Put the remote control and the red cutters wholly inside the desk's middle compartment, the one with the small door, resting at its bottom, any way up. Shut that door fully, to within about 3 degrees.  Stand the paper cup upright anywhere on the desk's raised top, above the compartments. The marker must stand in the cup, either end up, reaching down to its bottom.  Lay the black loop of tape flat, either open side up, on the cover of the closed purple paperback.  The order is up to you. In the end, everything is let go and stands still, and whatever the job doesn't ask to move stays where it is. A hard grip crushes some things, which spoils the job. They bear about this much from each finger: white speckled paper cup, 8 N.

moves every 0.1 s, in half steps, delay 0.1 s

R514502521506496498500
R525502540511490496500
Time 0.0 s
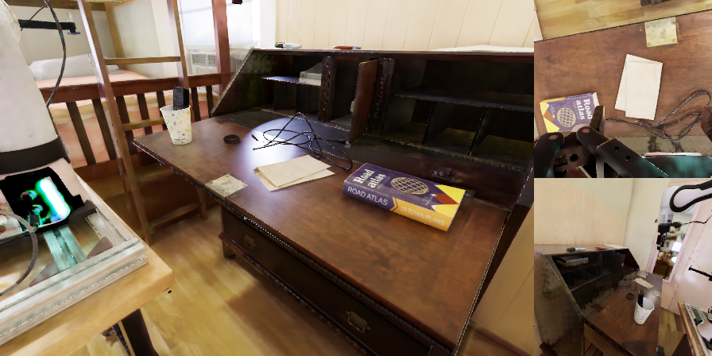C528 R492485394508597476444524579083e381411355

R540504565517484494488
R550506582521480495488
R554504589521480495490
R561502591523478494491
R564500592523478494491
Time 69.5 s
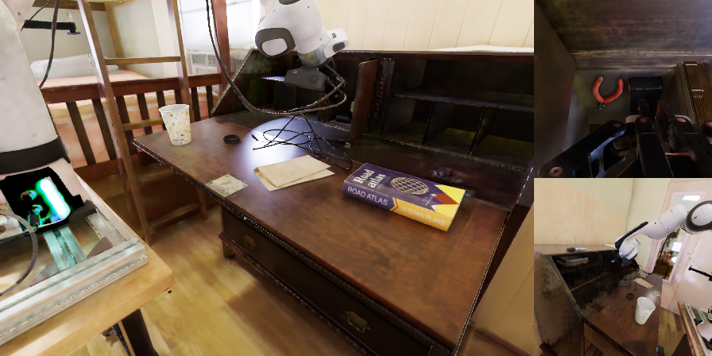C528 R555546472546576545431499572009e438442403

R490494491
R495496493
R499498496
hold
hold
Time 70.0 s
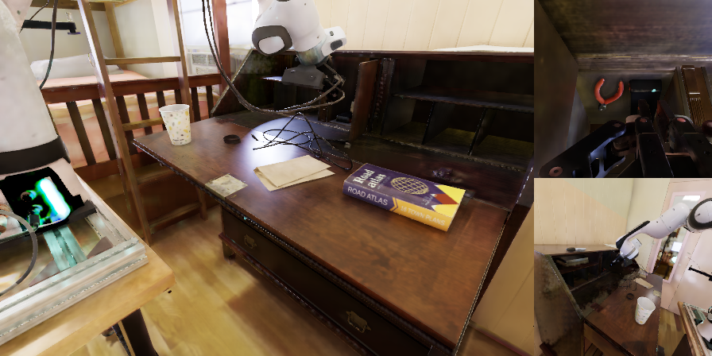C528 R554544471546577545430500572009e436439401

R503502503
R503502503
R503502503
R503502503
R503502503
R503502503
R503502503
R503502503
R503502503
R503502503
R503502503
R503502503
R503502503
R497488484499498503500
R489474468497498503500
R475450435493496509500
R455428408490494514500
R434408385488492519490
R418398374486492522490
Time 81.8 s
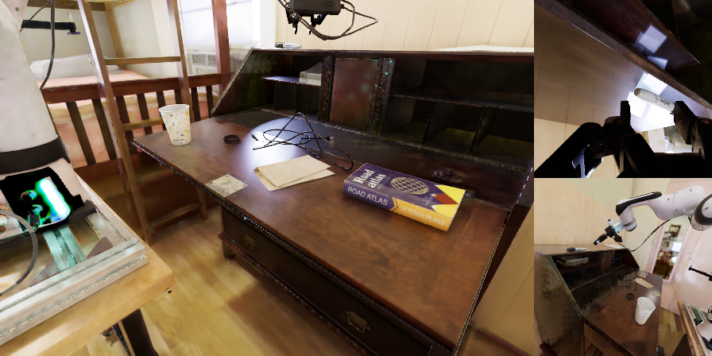C528 R530495514495569572400497496042e435437400

R496488561514474497514
R500488553514478497505
R501490544511482496500
R502490537511484496500
R501488534509486497500
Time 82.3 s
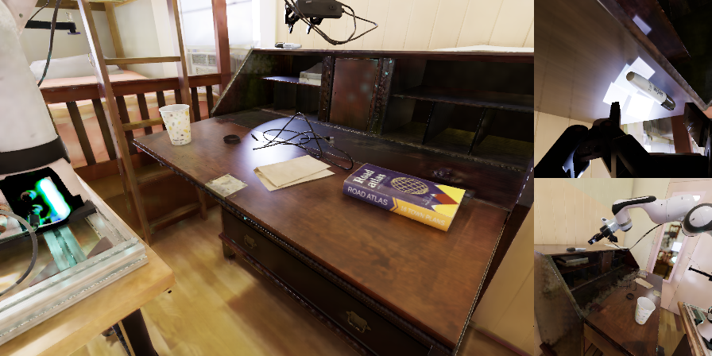C528 R528495522485566574402497483057e440445404

R502488529509486497500
R501490527509486497500
R501492527509486495500
R503492522507490495500
R503492516505492496500
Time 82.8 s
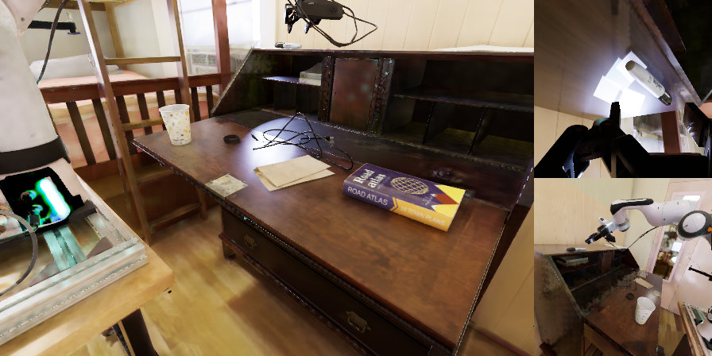C528 R527494526480564574403498476057e443450406

R504492511505494496500
R505492507506496498500
R505492507506498498500
R502492506
R501492504
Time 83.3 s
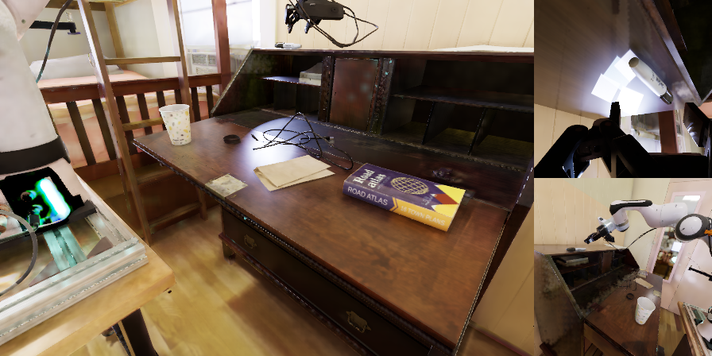C528 R527494528479564574403499474057e444453407

R501496504
hold
hold
hold
hold
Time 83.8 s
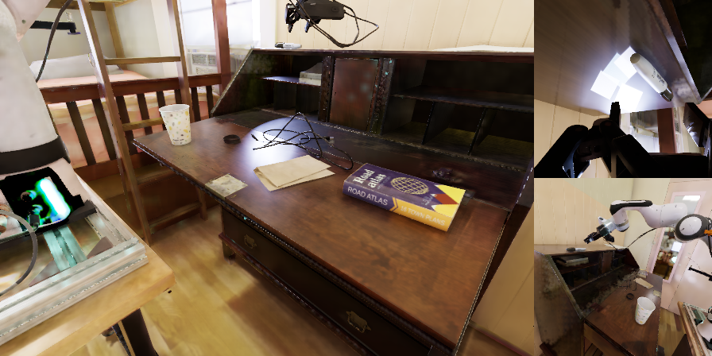C528 R527493528479563575404500473057e445454407

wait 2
R496512514
R488526525500498500500
R483544538
R482556546
R489556540
R494552532
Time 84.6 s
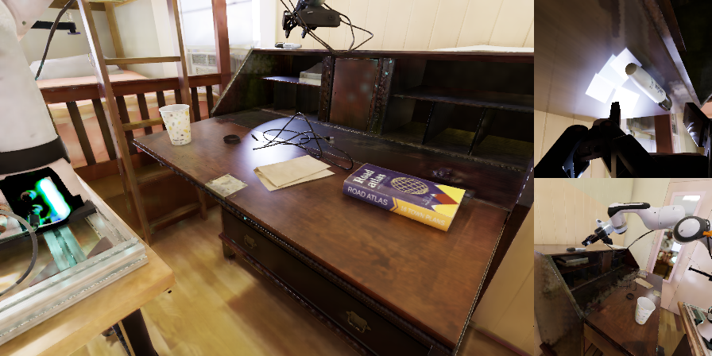C528 R524499532477563575404499472057e445456408

R500536519
R502524512
R503512508
R502504506
R500500506501502497460
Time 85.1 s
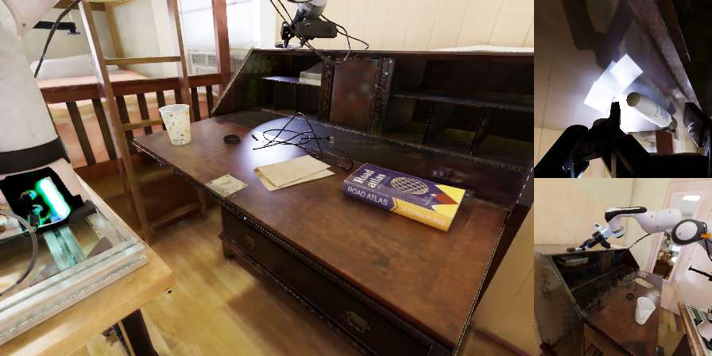C528 R524506534477563574404499471057e445459410

R500498506501502497460
R500498506501500497460
R498500505500500500460
R498500505500500500464
R499500504500502500473
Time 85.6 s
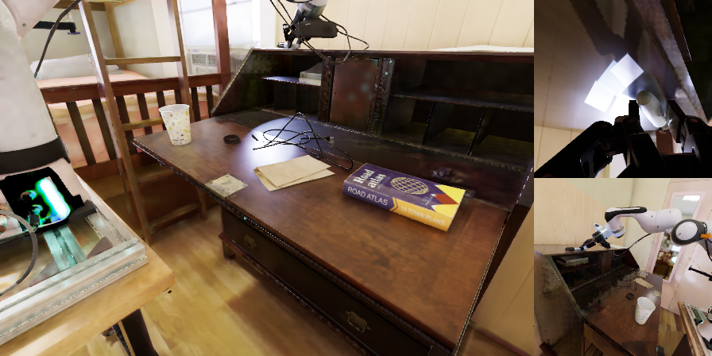C528 R524506535478563574404500471022e445459410

R501500504500502500482
R501500502500502500483
R502502499500500500483
R501502497500500500483
hold
hold
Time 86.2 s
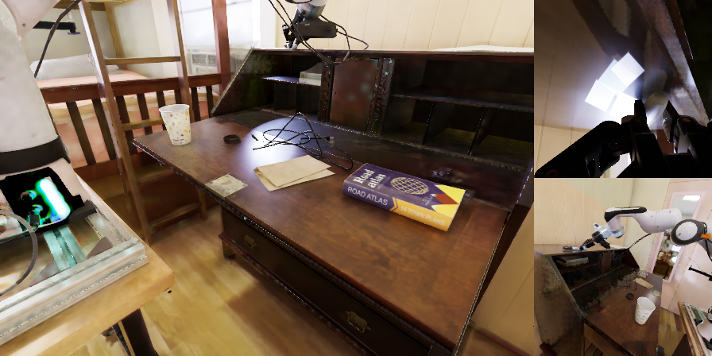C528 R524506535478563575404500472016e445459411

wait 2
R494478494
R488456489
R478430478498506501490
R465410468496512501490
R453426457492524503490
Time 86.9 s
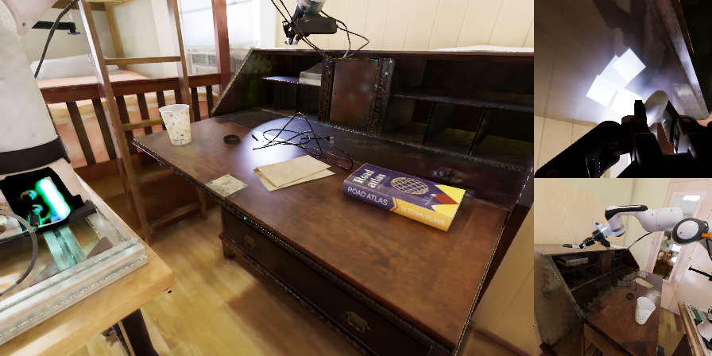C528 R524499535480562576404502473016e442454409

R444450448491534505490
R432478439487544507490
R422498428486550509490
R415504420484554510490
R411504415486556509490
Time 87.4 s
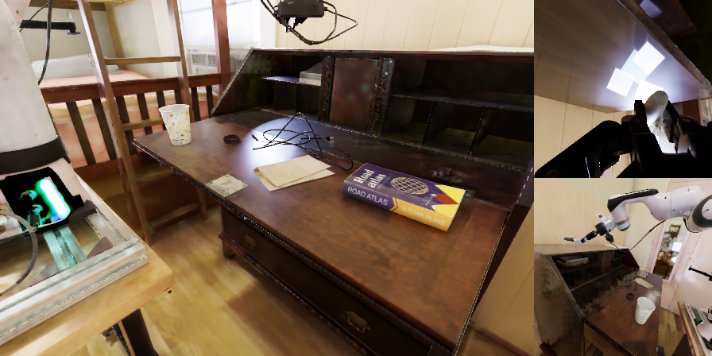C528 R518492531499564577400500498016e430436404

R408502413486556507490
R408502413486554507490
R410502413486554507490
R411502417487554507490
R415500420487554507490
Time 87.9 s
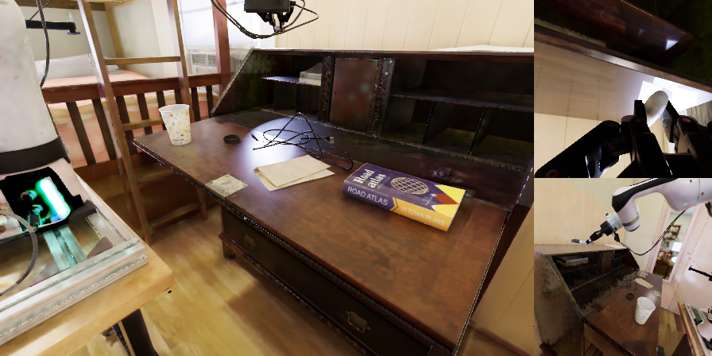C528 R509492522521568570405498530016e415424398

R417500425489550506490
R430500440491536505490
R430502440492532507490
R442504448494524506490
R436504444490530508490
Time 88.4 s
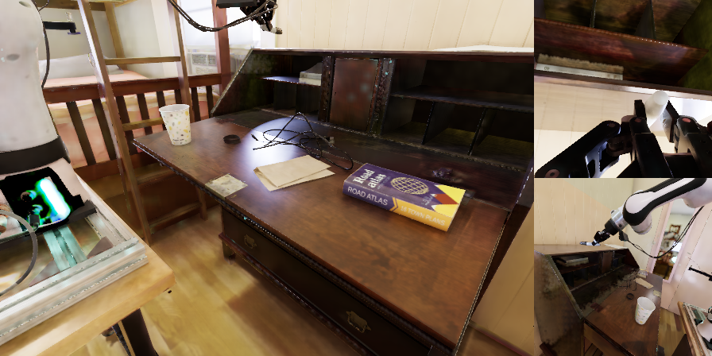C528 R500492513537573557416499555016e405417390

R441504453492524507490
R430510444487524511490
R417516432483524517490
R415516426479522518490
R408516420476518521490
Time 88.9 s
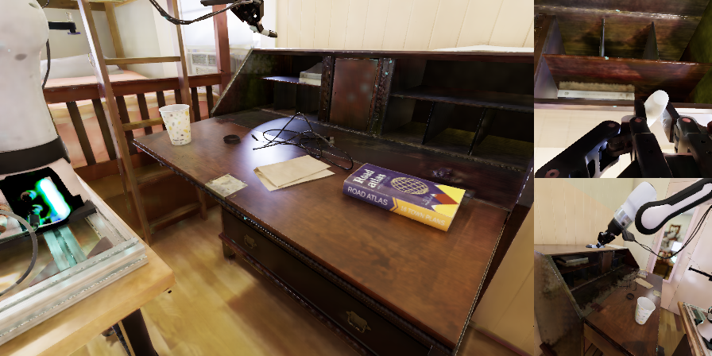C528 R490494505541579545427499569016e401414383

R407516416474514524490
R404520415473512524490
R403522415471508525490
R401524416471504527490
R405524421473502526490
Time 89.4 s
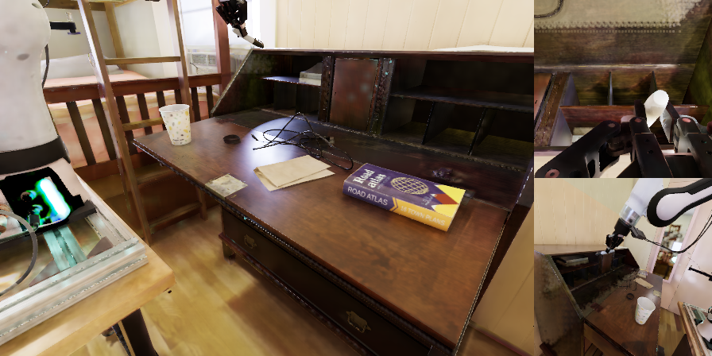C528 R478497494532590531432499573016e398412375

R405524423474500528490
R405526421472498529490
R408524424473496526490
R407524422471496527490
R407522422471496527490
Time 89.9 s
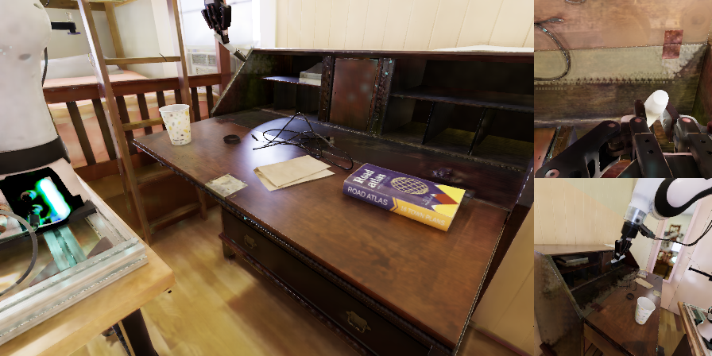C528 R463503481515598514434499575016e396411370

R410522424473496526490
R412520423473496526490
R411520421474496528490
R412520423473496526490
R412520423473496526490
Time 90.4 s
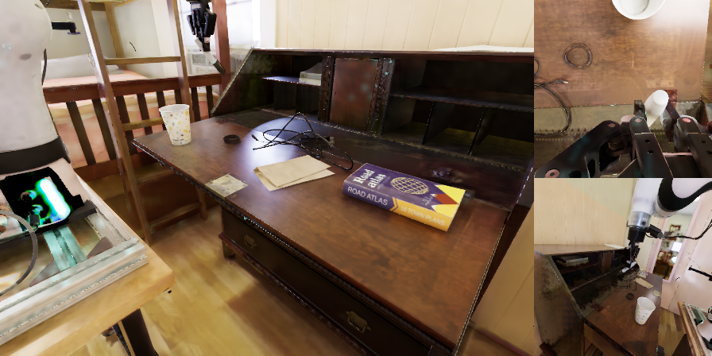C528 R450508471499600500434499575016e395411369

R411520421471496527490
R413518422473496526490
R419516427475496526490
R428514434478498522490
R437510441479498518490
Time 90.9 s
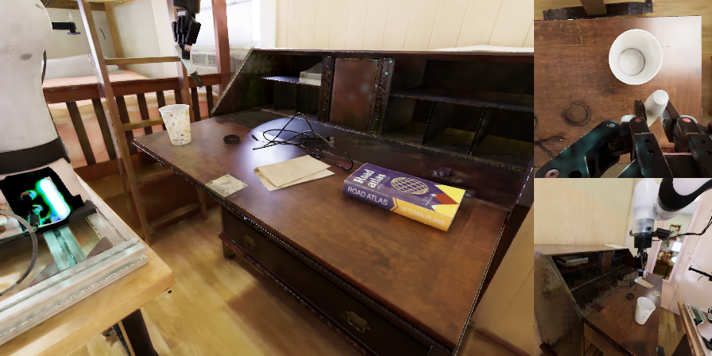C528 R437512460482597485433499575016e395411368

R448508448482498515490
R454506455485496512490
R461504461486496509490
R467504465488496508490
R470502468488498508490
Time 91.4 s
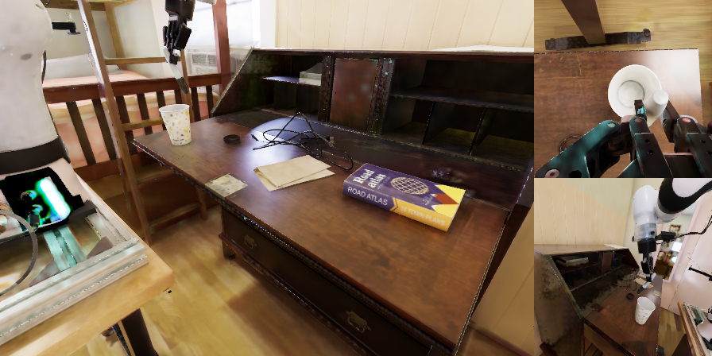C528 R430515454474594478433499574016e395411368

R470502470487498507490
R472502469489498506490
R473502471489498506490
R476500474491498505490
R482498479491498503490
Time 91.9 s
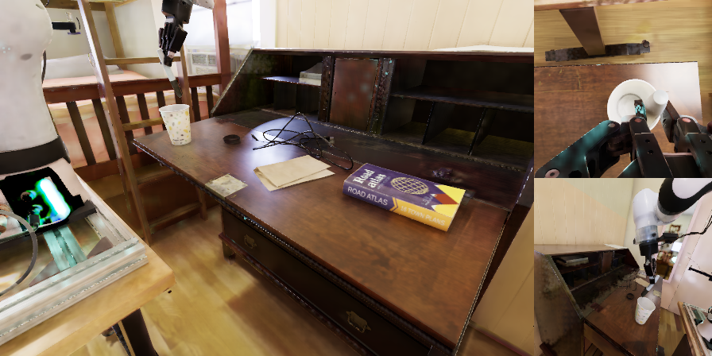C528 R426516451470592475434498575016e395411368

R485498482492496503490
R488498483492496501490
R488498483494498500490
R488498483494498500490
R491498486
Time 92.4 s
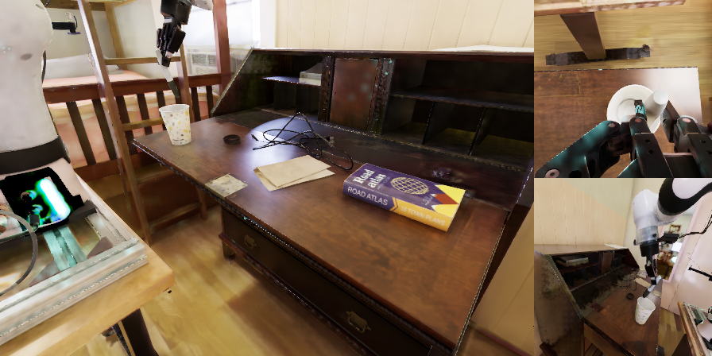C528 R425516450469591474433498574016e395411369

R496498489
R501498491
R504498494
R504498494
R505498496
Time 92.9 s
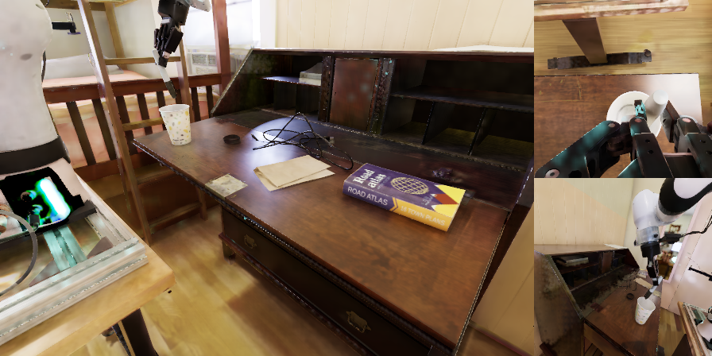C528 R424516449468591472432499574016e395411369

R505498496
R503498497
hold
hold
hold
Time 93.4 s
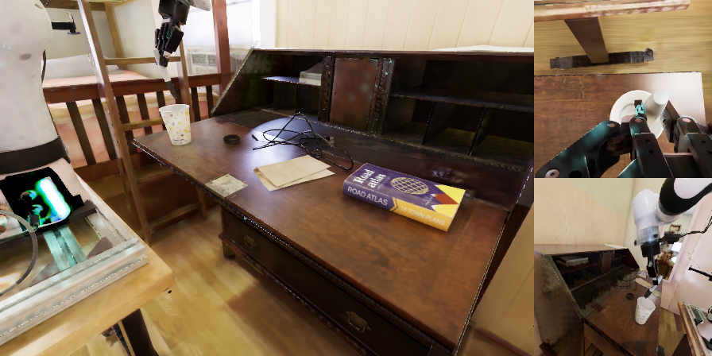C528 R425515448469591472433500574016e395411368

hold
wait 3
R501520502
R500540500503500497490
R501568502506500494490
R502592506509500490490
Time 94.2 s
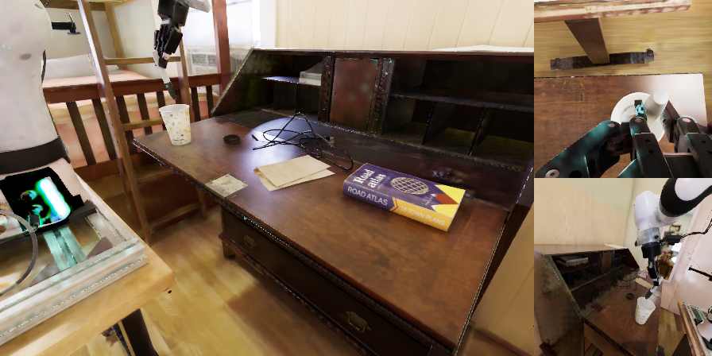C528 R424517448469591472433500574016e394411368

R502582506508500493490
R502582506508500493490
R505578509508498493490
R508574510508498493490
R507558508506498494490
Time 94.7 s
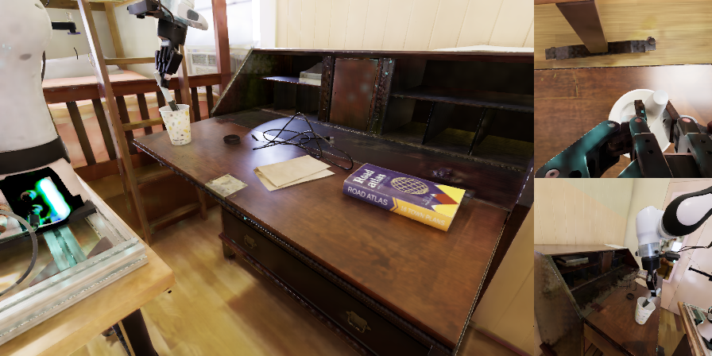C528 R423531447473593476433500574016e395411369

R507552508505498496490
R508544510
R510542511
R510538511
R508536512
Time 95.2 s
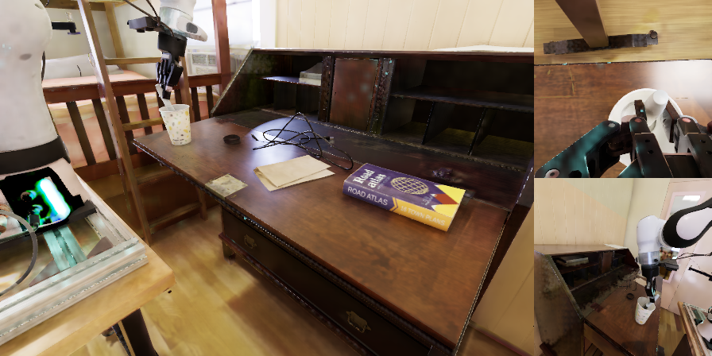C528 R423539447475594477433501574016e395411371

R508534512
R507534513
R507534513
R507530513
R507524513
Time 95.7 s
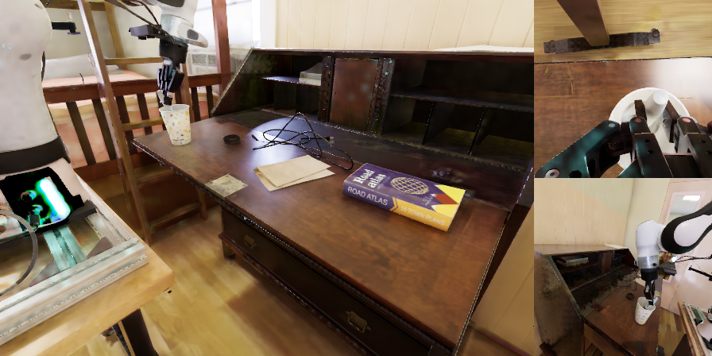C528 R424542447476594476433502574016e396412373

R505518513
R505514513506498500518
R505512513506498500518
R504510511504498501518
R501508508503500501511
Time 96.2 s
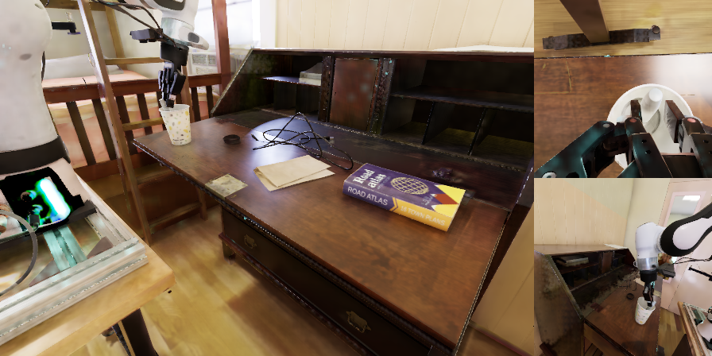C528 R424544447477595477433501574027e396412375

R499504504
R499502504
hold
hold
hold
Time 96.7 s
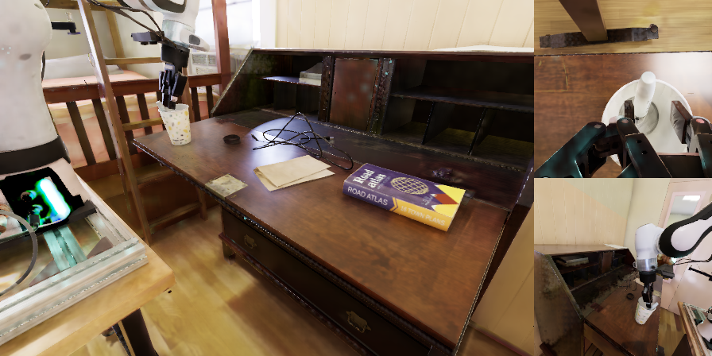C528 R424545448476595478433500574034e396412375

hold
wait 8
R503480503
R508462506
R521430512
R530402513
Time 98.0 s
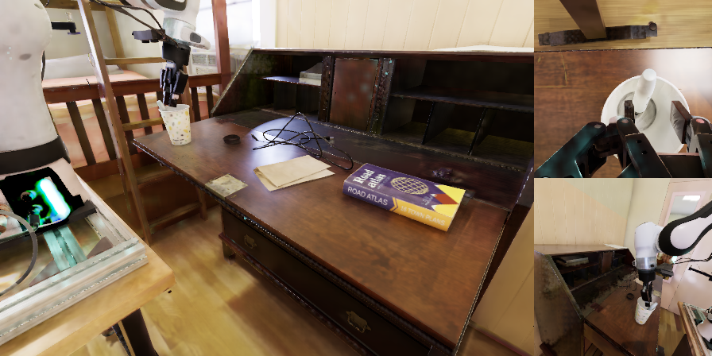C528 R425543450477595479433500574034e396412375

R554406509501502497500
R573422504504504492500
R581448495503504490500
R589474488502506489500
R593492487504506486500
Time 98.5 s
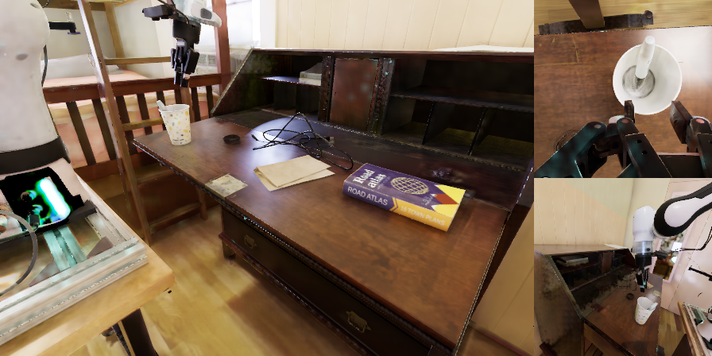C528 R437530454479596484436498577034e396411372

R592502489504506486500
R594524495505506485507
R590544498507508483507
R587556499507508483505
R574572500507508483500
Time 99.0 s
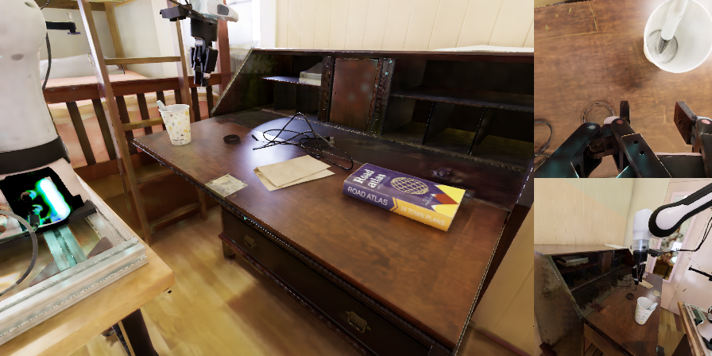C528 R452531454485598490441499581041e398412374

R564584495507506483500
R552588492505506483500
R544584491505504485500
R537574491504504488500
R530560494505504490500
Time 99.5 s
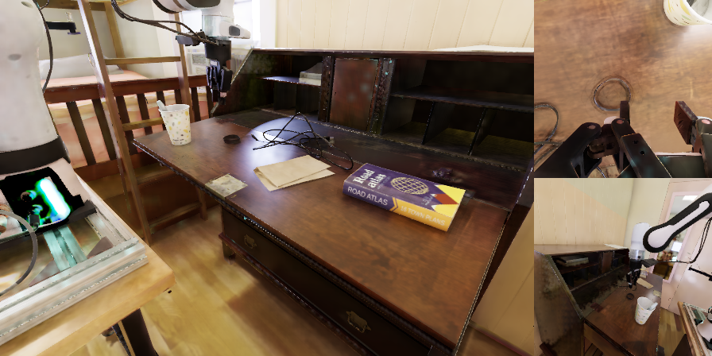C528 R463546454494600496446500584041e403414381

R523550494504502492500
R518540496504502492500
R513532495504502494500
R511528494504502494500
R509524495
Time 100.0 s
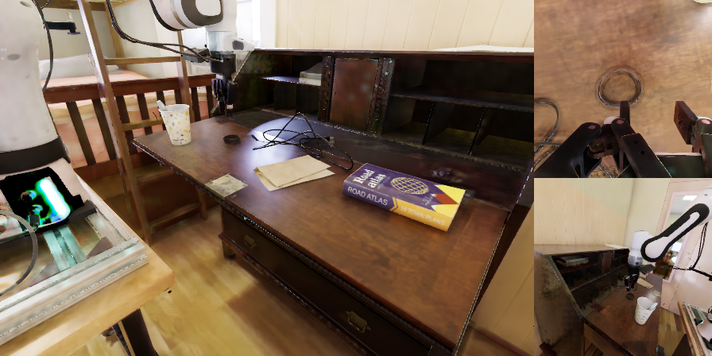C528 R467553454498600498448500585041e405416386

R508522493
R509522495503502497500
R509522495
R504518494
R502512493
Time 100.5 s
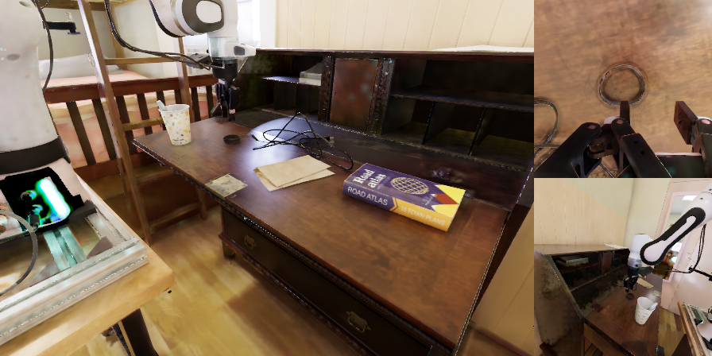C528 R468556455499600499449500586041e406417388

R500508494
R500504494
R500504494
R500504494
R498504494
R496502495
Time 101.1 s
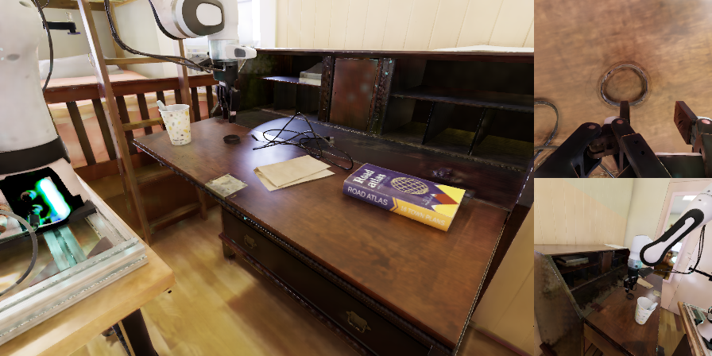C528 R469557454500600500449500586041e406417388

R496500499
R496498501
R497496503
R496496501
R498496501
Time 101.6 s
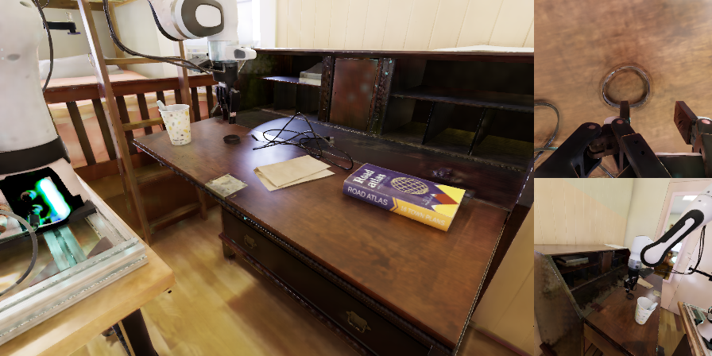C528 R469558454500600500449500586041e406417388

hold
hold
hold
hold
hold
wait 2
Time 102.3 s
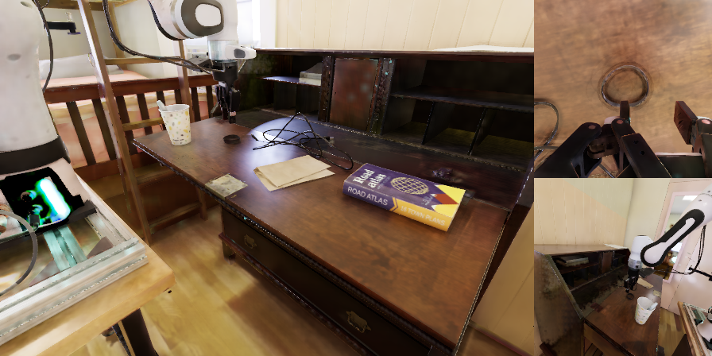C528 R469558454500600500449500586041e406417388

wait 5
R497518499
R496538499
R496556501
R498572505
R500574506
R505570509
